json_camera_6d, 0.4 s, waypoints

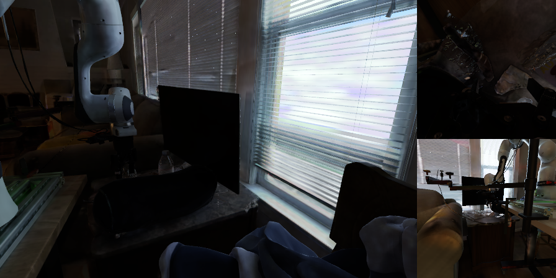R -331 152 879, 2 99 13, 17 -14 98, 88. Camera 490, 1 -96 -26
{"arm": {"position": [-0.331, 0.152, 0.879], "rotation": [-0.985, 0.001, 0.172, 0.170, -0.137, 0.976], "gripper": 0.088}}

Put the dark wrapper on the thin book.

{"arm": {"position": [-0.366, 0.207, 0.850], "rotation": [-0.972, -0.011, 0.235, 0.235, -0.132, 0.963], "gripper": 0.088}}
